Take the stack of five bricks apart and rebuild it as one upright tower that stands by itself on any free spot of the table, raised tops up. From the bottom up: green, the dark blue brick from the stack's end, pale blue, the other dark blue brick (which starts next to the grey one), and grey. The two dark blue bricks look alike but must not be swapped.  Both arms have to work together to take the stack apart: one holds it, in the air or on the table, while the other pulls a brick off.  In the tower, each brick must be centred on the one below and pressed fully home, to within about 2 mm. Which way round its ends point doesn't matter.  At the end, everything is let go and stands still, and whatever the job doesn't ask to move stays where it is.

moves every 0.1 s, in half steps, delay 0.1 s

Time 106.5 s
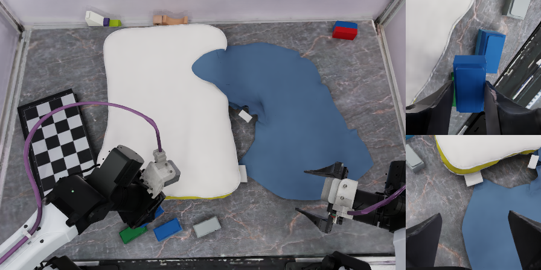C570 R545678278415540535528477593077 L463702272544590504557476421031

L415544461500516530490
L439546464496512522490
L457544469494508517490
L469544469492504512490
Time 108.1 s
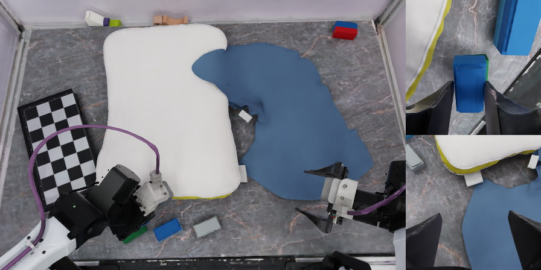C570 R545678278415540535528477593077 L454714268533594506553487416031

L483514475490498507490
L484512477491500505490
L485506481493500504490
L491502487
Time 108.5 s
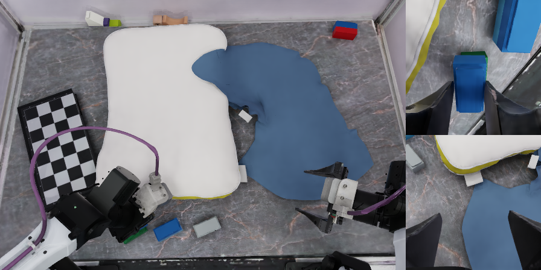C570 R545678278415540535528477593077 L453715266531595504554486417031

L495498491
L499500496
hold
hold
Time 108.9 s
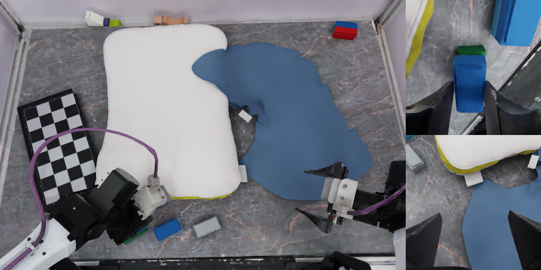C570 R545678278415540535528477593077 L451715265530595502554485417031

hold
L501500499
L503500497
L503500497
L504500496
L504500496
L504500496
L504500499
hold
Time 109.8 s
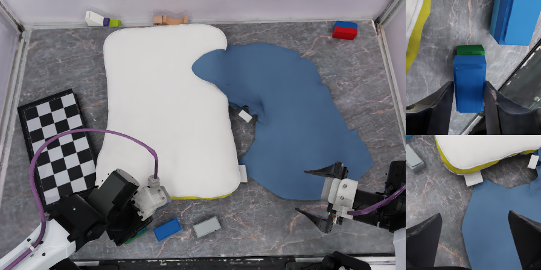C570 R545678278415540535528477593077 L452715264530595502554485417031

hold
L501504499499500501490
L500510497496500504490
L499512496494500505490
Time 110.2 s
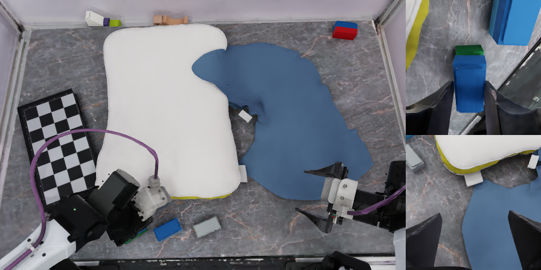C570 R545678278415540535528477593077 L452715264530595502554485417031

L496514496493500507490
L497512497494500505490
L499508499
L500504500
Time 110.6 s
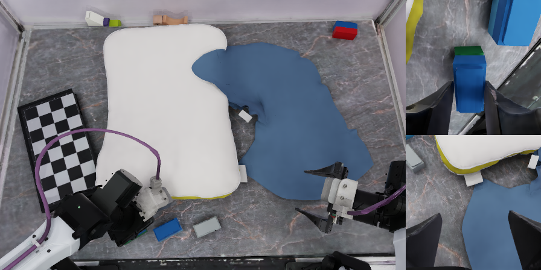C570 R545678278415540535528477593077 L451717263528596499554484417031

hold
hold
hold
hold
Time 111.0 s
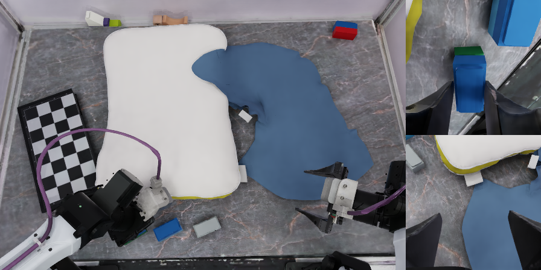C570 R545678278415540535528477593077 L451717263527596498554483418031

hold
L499504501501500501490
L497504500503500500490
L497506500508500500490
L497508500511500500490
L496510498514500501490
L494512500514498501490
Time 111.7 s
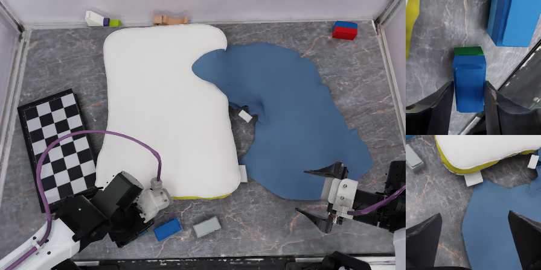C570 R545678278415540535528477593077 L452717263528596501553485417031

L492512500515498502490
L492514500515498502490
L492514500514498503490
L492514500514496503490
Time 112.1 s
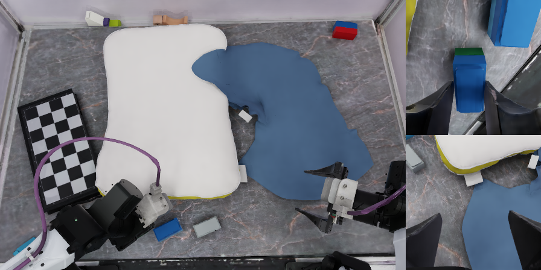C570 R545678278415540535528477593077 L452718263529595508553491415031

L490516498510496505490
L489516500506496503490
L489516500
L489516500
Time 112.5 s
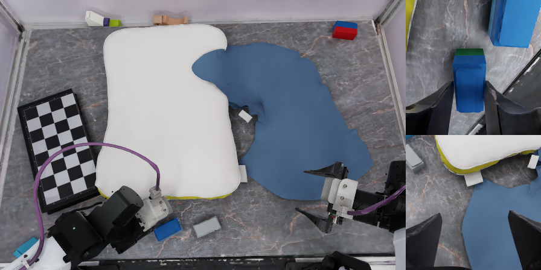C570 R545678278415540535528477593077 L452718263529595512553495415031

L489516500
L489516500
L489516500
L489516500
L489516500
L489516500
L494508500
L500498500
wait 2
L500496500500498503526
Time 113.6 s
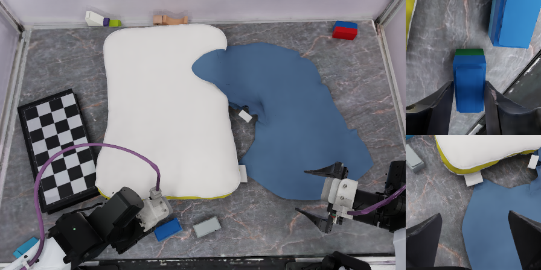C570 R545678278415540535528477593077 L452718263528595513553496415031

L501496501501498501526
L499496501501498501524
L500494506
L502492509
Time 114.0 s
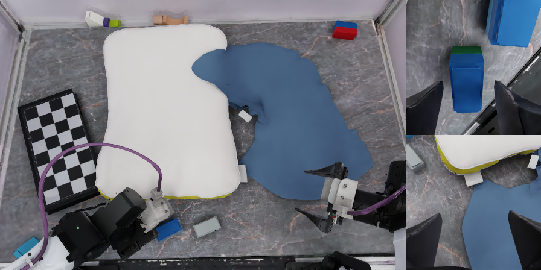C570 R545678278415540535528477593077 L451719262526596511554495416056

L504492510
L502494509
L504464507
L504436507
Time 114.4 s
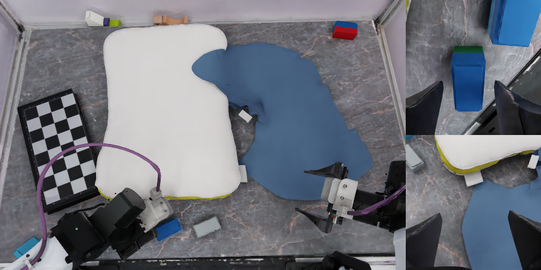C570 R545678278415540535528477593077 L451718262526596512554496416056

L528424507501502499500
L545436502499506501500
L561472495495508507500
L568496494494506508500
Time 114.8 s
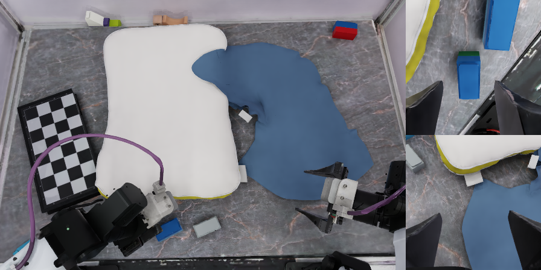C570 R545678278415540535528477593077 L458706265531594516552497414056

L575510499497504508500
L583508505500502503500
L597498514504502496500
L601498518506502495500
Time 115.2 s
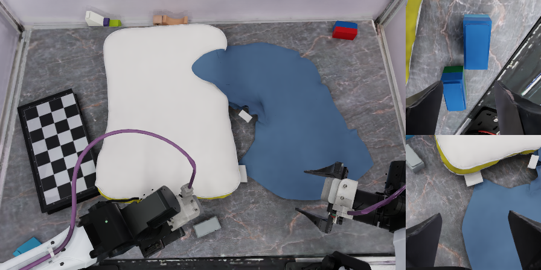C570 R545678278415540535528477593077 L468707263525596510547497412056

L600502517504504496500
L598502515504504496500
L597502514504504496500
L596502512504504496500
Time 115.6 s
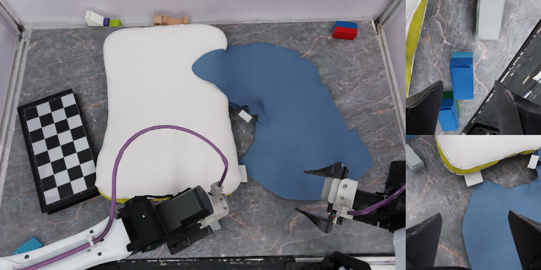C570 R545678278415540535528477593077 L483707265526596510544498410056

L569502510
L559508508503504497500
L551512508
L553516508503504500500
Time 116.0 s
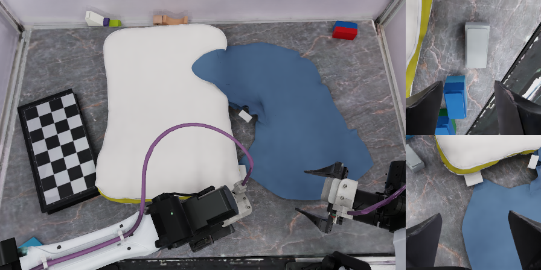C570 R545678278415540535528477593077 L494706266527596511542498409056

L545516505
L528522504
L514524503
L511526503
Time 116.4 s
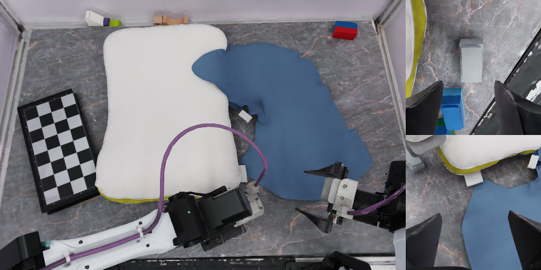C570 R545678278415540535528477593077 L499708267526596510541499409056

L508532503
L503538500
L499542499
L496544498
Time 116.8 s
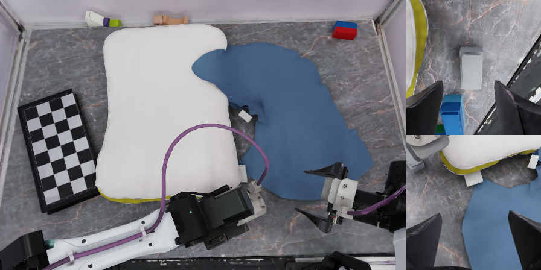C570 R545678278415540535528477593077 L501709268528595511541499409056

L496538498
L496532498
L494526497
L494526497
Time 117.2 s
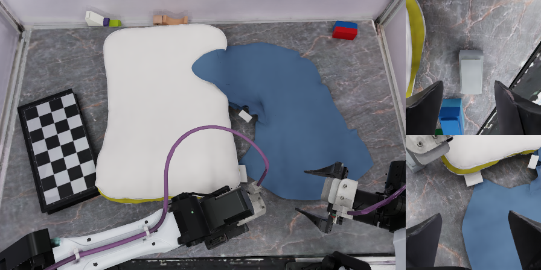C570 R545678278415540535528477593077 L501712268529595512541499409056

L493522495
L497514497
L499504499
hold
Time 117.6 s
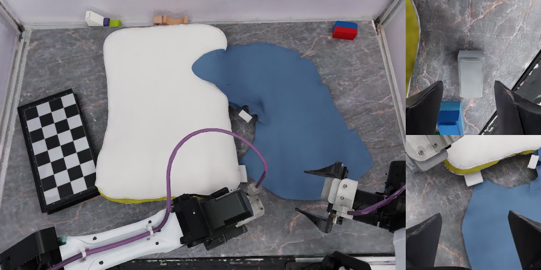C570 R545678278415540535528477593077 L500715267527596511541499409056

hold
hold
hold
L494510497
L487520495
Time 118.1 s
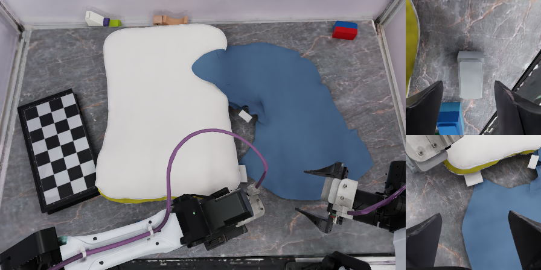C570 R545678278415540535528477593077 L500715267527596511541499409056

L486528494
L492518497
L504508502502500493500
L511506503502500493500
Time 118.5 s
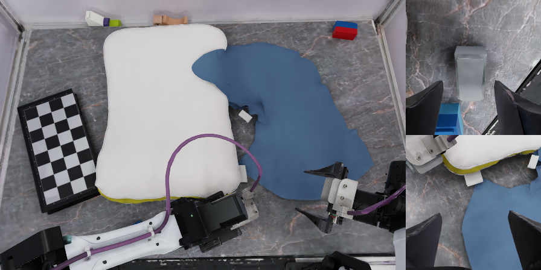C570 R545678278415540535528477593077 L497720266524596510541499409056

L510508502502500493500
L507510502
L507514502
L504512502
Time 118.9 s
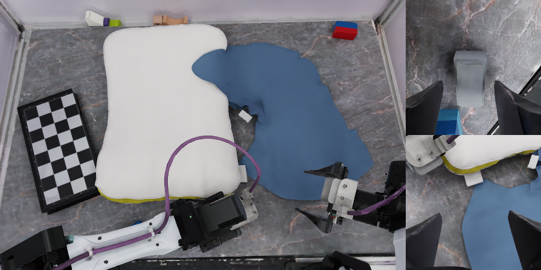C570 R545678278415540535528477593077 L498722266526596511541499409056

L507508502
L504506502
L504506502
L503504500
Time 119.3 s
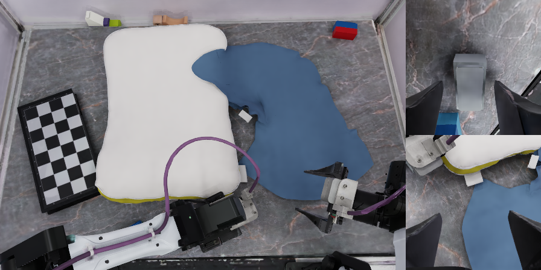C570 R545678278415540535528477593077 L498722266528595512541499409056

L500504500
L500504500
hold
hold
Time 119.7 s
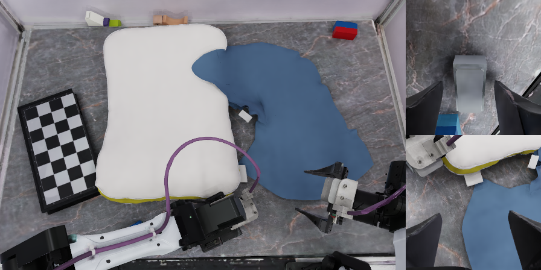C570 R545678278415540535528477593077 L498723266528595511541499409056

hold
hold
L500500500500500500460
L499500501500500500460
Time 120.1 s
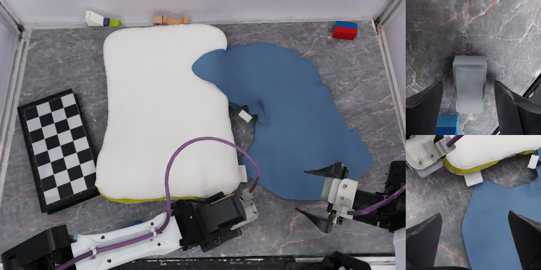C570 R545678278415540535528477593077 L498723266527595511541499409050

L500500500500500500460
L500500500500500500470
L500500500500500500470
L500500500500500500470
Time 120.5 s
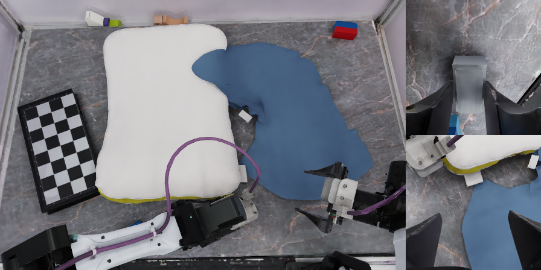C570 R545678278415540535528477593077 L498723266527595511541499409031

L499472501
L499444501
L491408502
L487376504499498499490
L464386506495496494490
L437414506490496495490
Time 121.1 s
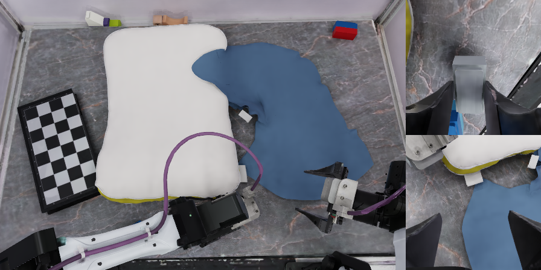C570 R545678278415540535528477593077 L498714266527596511541499409031

L409456502485494498490
L397482500482496501490
L421494491483500502490
L437492490486504499490
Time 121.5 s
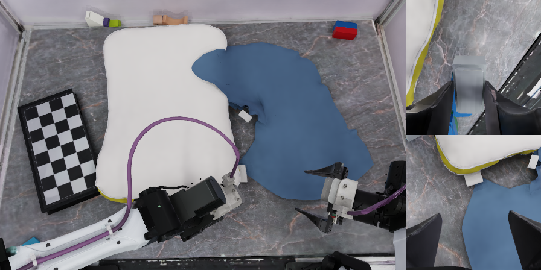C570 R545678278415540535528477593077 L487707268528596508547494412031

L451488491489504497490
L447490489487504495490
L456488491489504497490
L465492492492504497490
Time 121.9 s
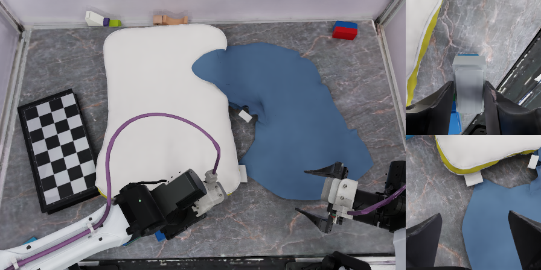C570 R545678278415540535528477593077 L479708268528596504548489413031

L474500486492506497490
L472506485492506497490
L476502486493504495490
L485496492495504494490
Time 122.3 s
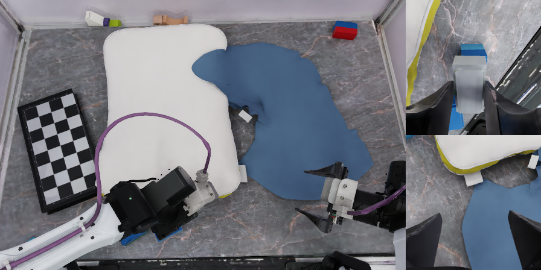C570 R545678278415540535528477593077 L475709267528596501548487413031

L493496493497504494490
L500498492497504494490
L502500490497504494490
L503498492499504493490
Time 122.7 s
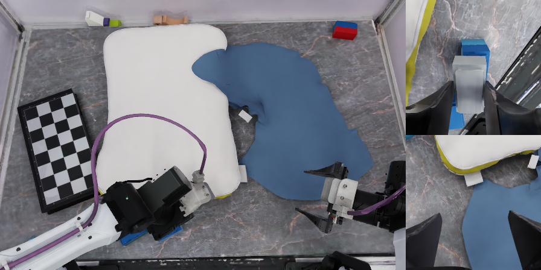C570 R545678278415540535528477593077 L473710266527596499548486414031

L505496493499502493490
L506494492500502494490
L507490493500502494490
L506490495500502494490
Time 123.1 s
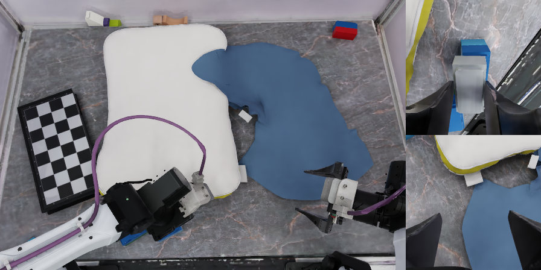C570 R545678278415540535528477593077 L473711266527596499548486414031

L505490493500502494490
L505490493500502494490
L505490493499502496490
L505490493
L503492494
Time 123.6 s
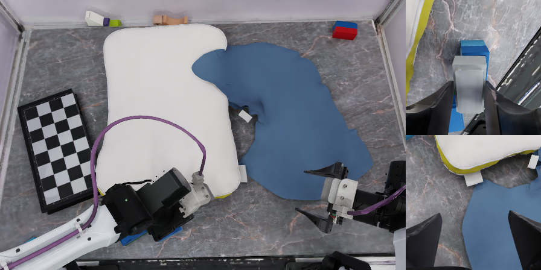C570 R545678278415540535528477593077 L474711266529596500548486413031

L502496496
L500496497
L500496497
hold
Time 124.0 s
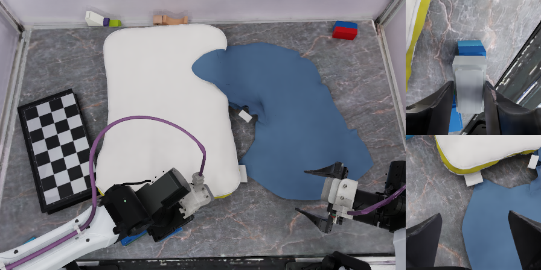C570 R545678278415540535528477593077 L474710266530595499547484413031

hold
hold
hold
hold
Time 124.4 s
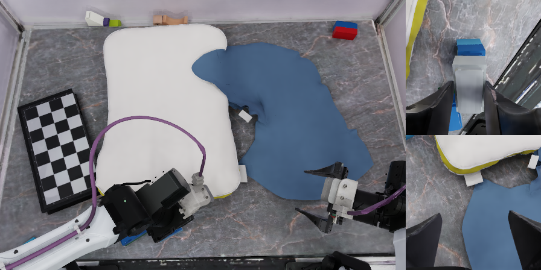C570 R545678278415540535528477593077 L474710265529596498547484413031

L503498500501502499490
L504500499501504499490
L506500497
L504502496
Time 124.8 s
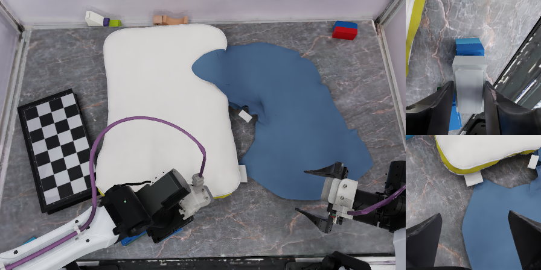C570 R545678278415540535528477593077 L474710265529596498547484413031

hold
hold
hold
hold
